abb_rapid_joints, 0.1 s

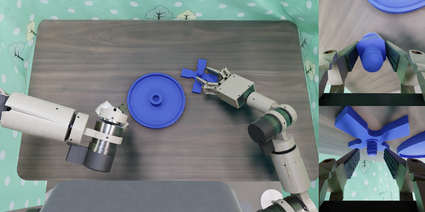R joints 133 -103 67 86 15 -61 -18, 501 -168 45, 60 55 -57, -68 74 0, 43. L joints -22 105 15 -90 -86 87 -60, 336 139 74, 21 19 -96, -68 -67 -28, 42. Camera 138 -14 901, 28 0 -96, 1 -100 0
T_ROB_R: MoveAbsJ [132.6,-102.9,67.4,85.7,14.8,-61.2,-18.1], vmax, fine, tool0;
T_ROB_R: g_MoveTo 43.4;
T_ROB_L: MoveAbsJ [-22.5,105.4,15.1,-89.6,-86.4,87.2,-59.6], vmax, fine, tool0;
T_ROB_L: g_MoveTo 42.0;

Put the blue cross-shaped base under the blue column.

T_ROB_R: MoveAbsJ [134.1,-102.8,66.7,81.6,16.1,-58.7,-18.3], vmax, fine, tool0;
T_ROB_R: g_MoveTo 42.4;
T_ROB_L: g_MoveTo 0.0;
